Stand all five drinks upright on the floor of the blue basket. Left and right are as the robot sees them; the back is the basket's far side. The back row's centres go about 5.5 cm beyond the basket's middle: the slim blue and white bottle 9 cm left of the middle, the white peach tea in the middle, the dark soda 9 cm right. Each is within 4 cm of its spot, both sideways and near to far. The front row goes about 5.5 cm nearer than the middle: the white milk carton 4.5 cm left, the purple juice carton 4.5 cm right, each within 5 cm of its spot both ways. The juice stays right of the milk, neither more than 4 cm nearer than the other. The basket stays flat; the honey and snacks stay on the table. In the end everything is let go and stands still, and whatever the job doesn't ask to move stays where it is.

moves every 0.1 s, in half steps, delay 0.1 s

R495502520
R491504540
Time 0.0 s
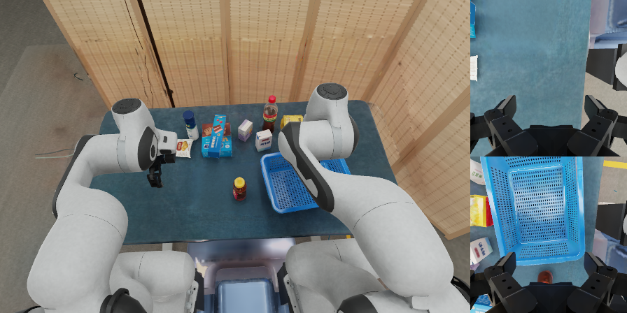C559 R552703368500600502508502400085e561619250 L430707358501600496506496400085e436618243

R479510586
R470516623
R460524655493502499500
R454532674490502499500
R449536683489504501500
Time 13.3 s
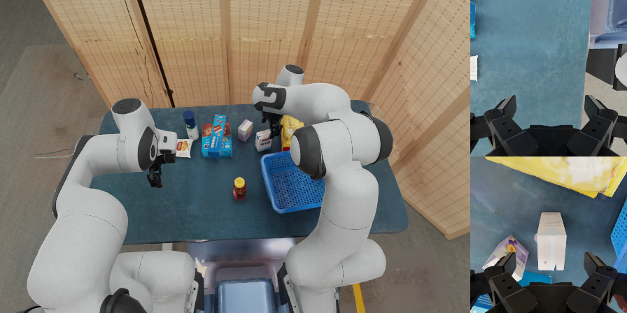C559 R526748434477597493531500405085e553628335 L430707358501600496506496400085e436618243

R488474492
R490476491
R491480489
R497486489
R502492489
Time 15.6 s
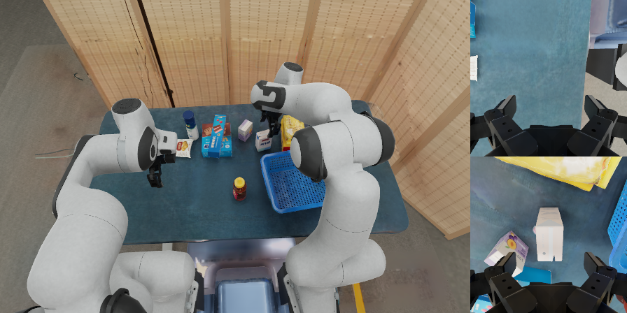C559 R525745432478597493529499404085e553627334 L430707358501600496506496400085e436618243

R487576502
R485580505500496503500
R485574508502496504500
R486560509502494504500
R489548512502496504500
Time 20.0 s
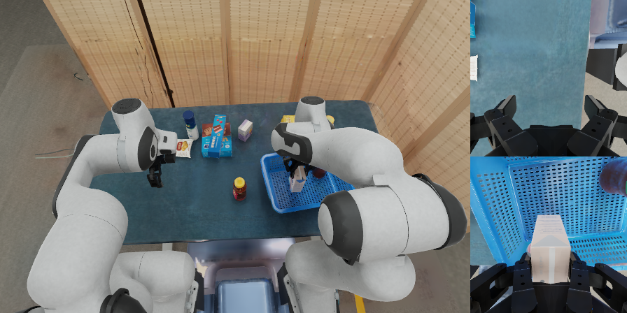C559 R553739370502597475600500508037e558611288 L430707358501600496506496400085e436618243

R514586475503482500490
R509574492501490499490
R507562501500494500490
R505538507
R505518510
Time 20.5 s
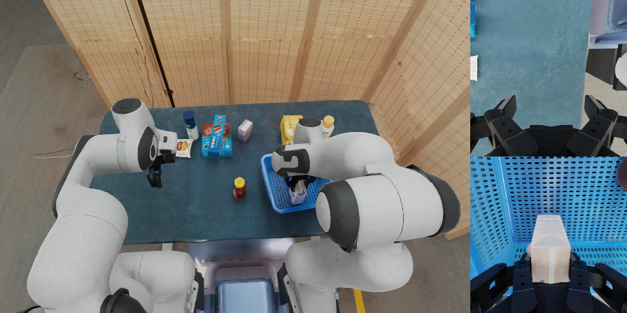C559 R555754365504597476599500516037e558611293 L430707358501600496506496400085e436618243

R505502512
R505494512
R502502513
R501514511
R497520506
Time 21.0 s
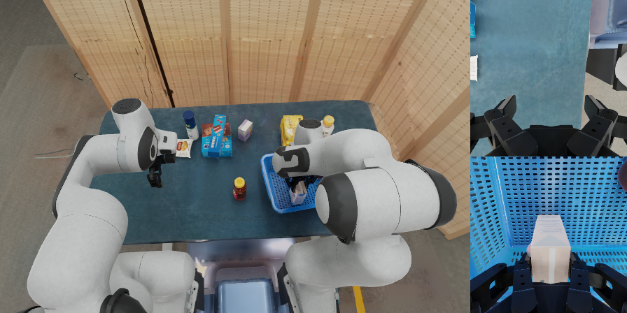C559 R556756366504597477599500517037e558611296 L430707358501600496506496400085e436618243

R497526503
R499522501
R499516501
R499510501
R499506501
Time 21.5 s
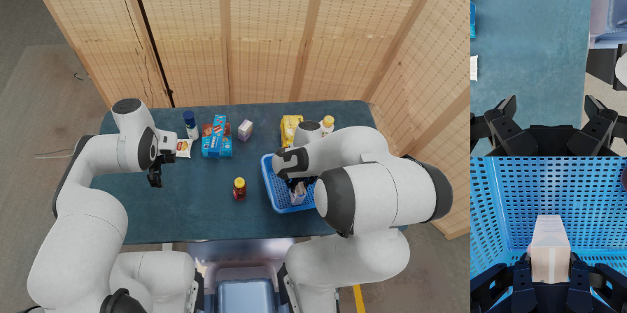C559 R556758366504597477598500517037e558612299 L430707358501600496506496400085e436618243

R499506501
R499506501
R499506501
R499506501
R499502501499500499518
R499500501499500499518
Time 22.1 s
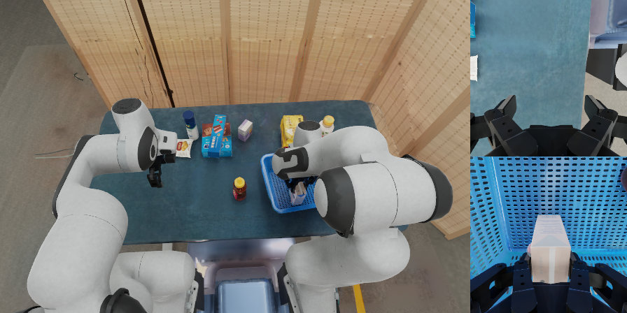C559 R556758366504597477598500518038e558612299 L430707358501600496506496400085e436618243

R499482501499500499540
R499464501499502499540
R497432500499502499529
R497404497499504499516
R483402517503510500500
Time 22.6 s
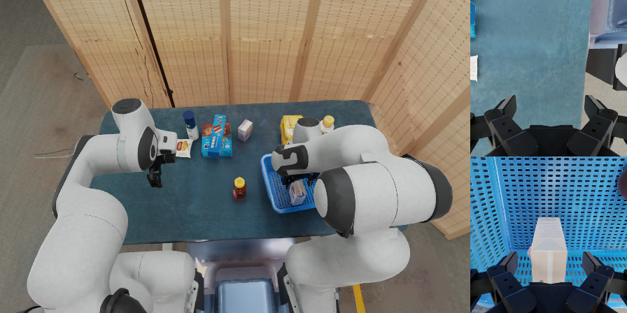C559 R556755368504597476598500518083e558612298 L430707358501600496506496400085e436618243

R469408531506516500500
R444438560507526501500
R425466581507534504500
R409488599506538505500
R404504610504540504500
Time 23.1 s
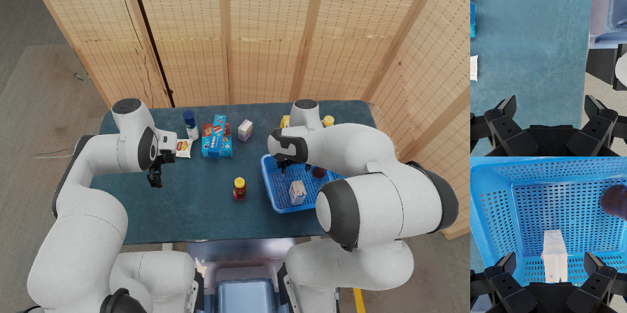C559 R550742380503598482600498509085e558611295 L430707358501600496506496400085e436618243

R400516620504542504500
R401520626504544504500
R401518629506544505500
R401512629506542505500
R401508629507542504500
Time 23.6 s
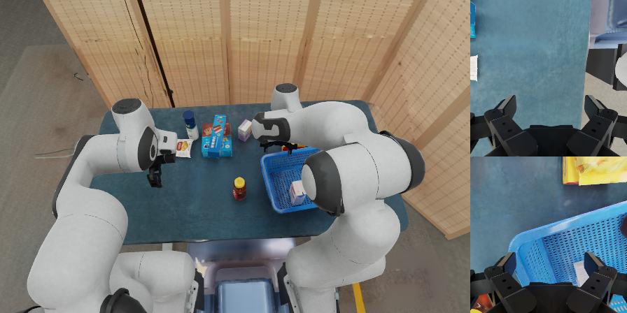C559 R534744403501599488599498486085e554616313 L430707358501600496506496400085e436618243

R401504629507542504500
R402504630509542502500
R407504631507542501500
R410506631508542500500
R414506632508540497500
